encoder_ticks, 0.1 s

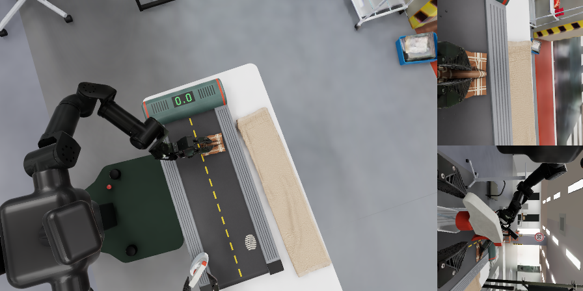R joints 95 -106 -43 -79 -97 -56 87, 336 -287 245, -2 100 -5, 100 2 0, 70. L joints -22 55 -50 -116 73 16 52, 511 203 80, 81 -1 -58, -1 -100 1, 12. Camera 490 21 1477, 4 12 -99, 97 -25 1
3126,838,1560,1149,942,1411,3040,70,1798,2671,1473,726,2883,2225,2634,12

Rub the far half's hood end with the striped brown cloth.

3126,838,1560,1149,942,1411,3040,70,1821,2730,1493,724,2904,2201,2600,0
